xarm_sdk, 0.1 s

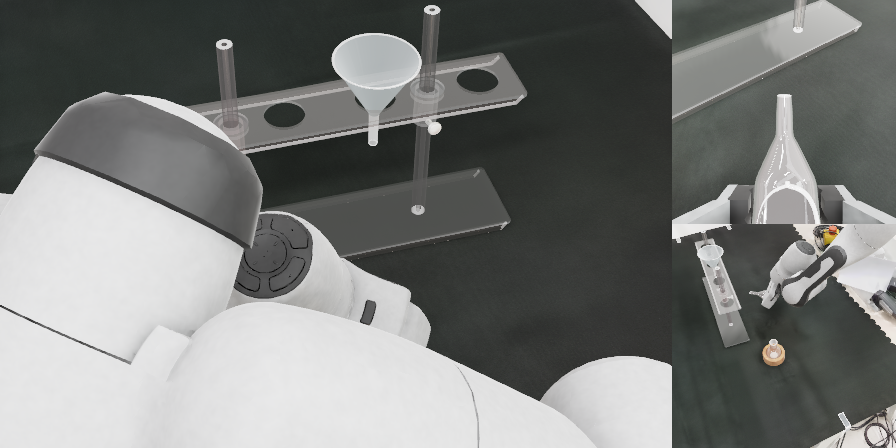R 447 -5 55, 35 -34 -87, -69 -73 1, 35. Camera -169 261 896, 64 -28 -72, -40 -92 0
arm.set_servo_cartesian([447.5, -5.3, 55.0, 179.3, -29.3, -43.2])
arm.set_gripper_position(381)

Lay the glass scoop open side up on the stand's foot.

arm.set_servo_cartesian([456.8, -27.5, 57.2, 180.2, -30.2, -29.2])
arm.set_gripper_position(308)
